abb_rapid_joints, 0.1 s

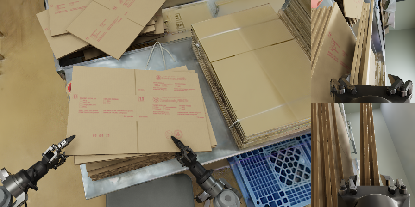R joints 78 -65 -151 109 -72 30 25, 358 -114 224, 78 62 8, 5 -19 98, 61. L joints 134 -25 -68 -121 -131 25 19, 354 230 316, 68 -70 -21, 10 -20 98, 89. Camera 159 -41 1096, 38 -2 -92, -6 -100 0
T_ROB_R: MoveAbsJ [77.6,-64.6,-150.6,108.9,-71.6,29.7,25.3], vmax, fine, tool0;
T_ROB_R: g_MoveTo 60.7;
T_ROB_L: MoveAbsJ [133.7,-24.9,-68.2,-121.0,-131.0,25.1,19.4], vmax, fine, tool0;
T_ROB_L: g_MoveTo 89.4;

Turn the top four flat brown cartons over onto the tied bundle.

T_ROB_R: MoveAbsJ [79.4,-64.5,-151.8,108.8,-71.0,29.3,23.9], vmax, fine, tool0;
T_ROB_R: g_MoveTo 52.0;
